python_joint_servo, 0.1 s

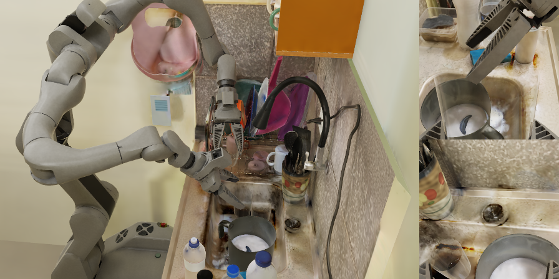R joints -62 -75 5 -123 103 -44 -25, 534 -254 318, 63 29 -72, 23 -96 -19, 101. L joints -77 -15 -175 -107 -137 -51 -36, 490 -94 367, 9 -76 -64, -99 -12 0, 75. Camera 553 -1302 1246, -9 82 -56, 99 11 0
right.servo_j([-1.074, -1.316, 0.095, -2.150, 1.793, -0.766, -0.437])
right.gripper.move(0.101)
left.servo_j([-1.341, -0.264, -3.057, -1.873, -2.389, -0.891, -0.634])
left.gripper.move(0.075)

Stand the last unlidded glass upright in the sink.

right.servo_j([-1.327, -1.172, 0.385, -2.242, 1.766, -0.833, -0.414])
right.gripper.move(0.102)
left.gripper.move(0.034)
